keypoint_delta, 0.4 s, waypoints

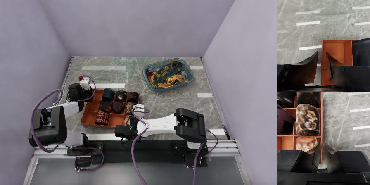R 3 801 272, 10 62 78, 99 -3 -10, 15. L -322 812 462, 8 60 79, 100 -2 -9, 25. Camera 858, 1 86 51, 100 -2 0

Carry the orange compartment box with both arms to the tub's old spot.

R498513500503500500494501500 L499508501496493505505492504
